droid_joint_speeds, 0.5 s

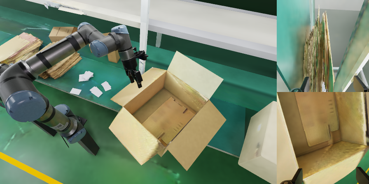R joints -116 -82 -92 -100 62 10, 262 -693 384, -27 -39 -88, -51 -72 47, 87. L joints 9 -153 -60 -153 47 90, 239 824 71, 78 -62 7, -2 8 100, 75. Camera -237 -911 1115, 52 22 -83, 38 -92 0

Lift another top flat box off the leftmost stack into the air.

[0.00, 0.00, 0.00, 0.00, 0.00, 0.00, 0.00, 0.00, 0.00, 0.00, 0.00, 0.00, 0.00, 0.14]
